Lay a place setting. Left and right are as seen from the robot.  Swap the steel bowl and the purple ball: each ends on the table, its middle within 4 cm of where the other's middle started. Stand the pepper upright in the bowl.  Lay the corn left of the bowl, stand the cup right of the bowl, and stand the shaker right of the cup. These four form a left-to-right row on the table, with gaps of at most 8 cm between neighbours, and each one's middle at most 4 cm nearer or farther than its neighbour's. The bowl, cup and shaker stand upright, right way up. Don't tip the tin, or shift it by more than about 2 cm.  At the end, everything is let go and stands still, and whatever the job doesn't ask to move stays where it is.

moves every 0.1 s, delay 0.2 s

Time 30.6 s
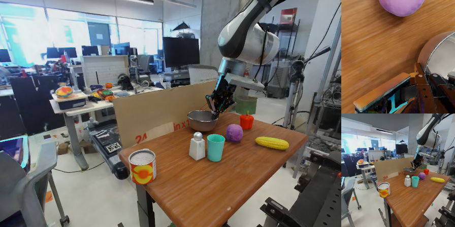C520 R539561405475597495407474474004e603431324

R501494491497501499496
R501496491497501499496
R500496492497501500496
R500495494
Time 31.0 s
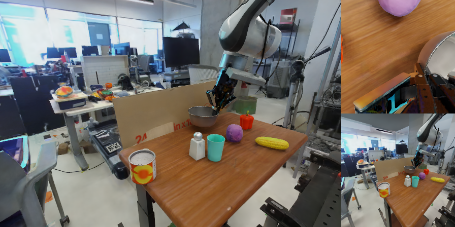C520 R539559404475597495407475473004e603429322

R499495496
R500497498
R499498499
hold
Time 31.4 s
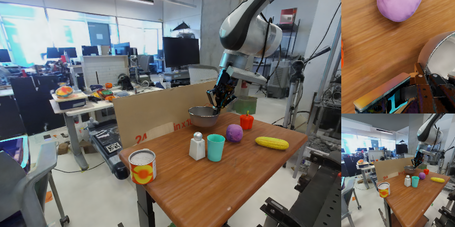C520 R540558403475597493407474474004e604428322

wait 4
R500492500
R500483499
R504469492
R507457484
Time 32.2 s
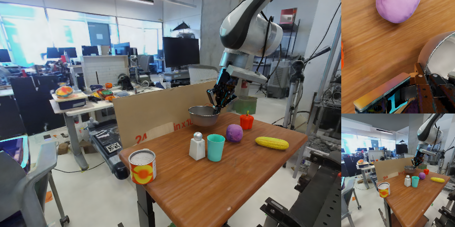C520 R539557403475597493407474475004e604426320

R513457473
R518462463
R521469458
R523478454
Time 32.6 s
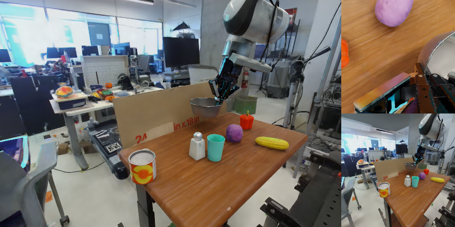C520 R541546398475597493407474475004e606420315

R524484453
R524488454
R525492455503498501496
R525495456504498501496
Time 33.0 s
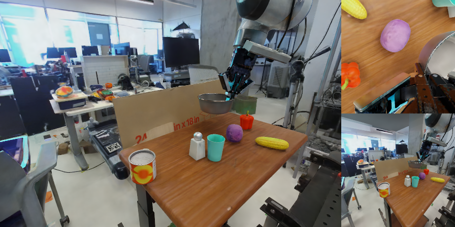C520 R547540385476597490406474477004e609410305

R525497457504498501496
R524500458504498501496
R524503459505498501496
R523504461505498501496
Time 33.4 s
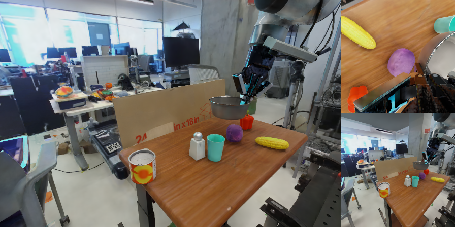C520 R554540371476597489406474477004e611404296

R522511464505498501496
R521517467505498501496
R519521471505498501496
R515529480505498501496
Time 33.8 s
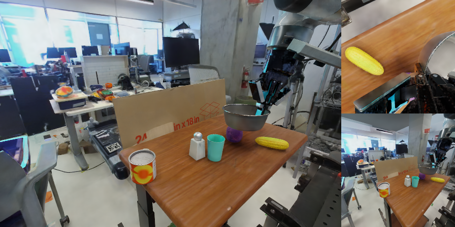C520 R561544358476596490406474477004e612401289

R510533488505498501496
R505531497505498501496
R501531503504498501496
R498529508503498501496
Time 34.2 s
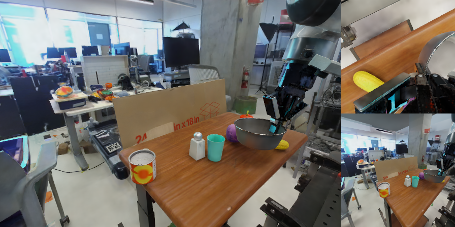C520 R565552349476597491406475477004e612401289

R496527511503498502496
R495523512503498502496
R494519513503498502496
R494516514503498502496
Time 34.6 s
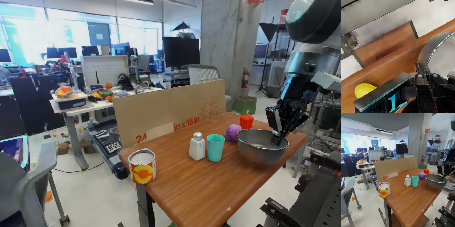C520 R566559348477597491406475477004e611403294

R493515515504498502496
R493515515504498502496
R494512515503498502496
R494511514503498502496
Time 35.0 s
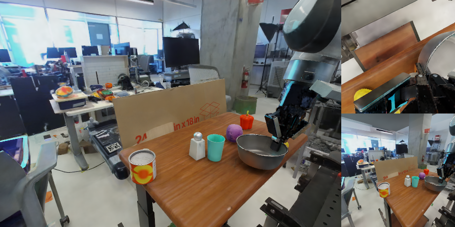C520 R566562348477597491406475477004e611405298

R494511515503498502496
R494509515504498502496
R495508514504498502496
R495506514504498502496
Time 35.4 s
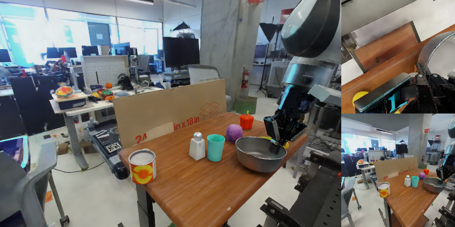C520 R566564348477597491406475477004e611406300

R495505513503498502496
R495504513503499502496
R494504513503499502496
R495504511503499501534
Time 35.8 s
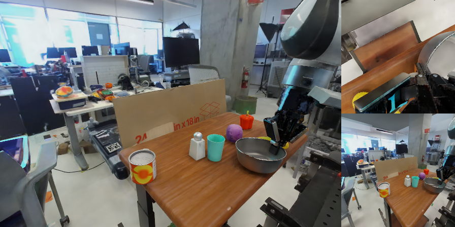C520 R566565349476597491406475476004e611407301

R496504508502499501534
R498503504501499500533
R499502501500500500523
R500500500500500500514
